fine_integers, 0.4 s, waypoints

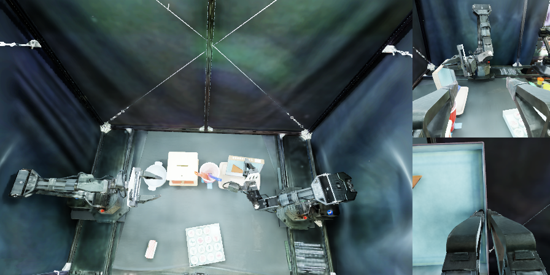R 177 -198 199, 97 22 -15, 15 -1 99, 2. L 9 171 322, 2 -99 11, -100 -1 3, 61. Camera -209 -6 1229, 44 0 -90, 3 -100 2
17726,-19770,19924,12276,14732,13106,166,933,17134,32174,11551,-10999,12445,6140

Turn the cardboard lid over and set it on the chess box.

14607,-19721,19669,8827,12658,14516,0,-1381,12472,30928,11466,-11020,12009,6140
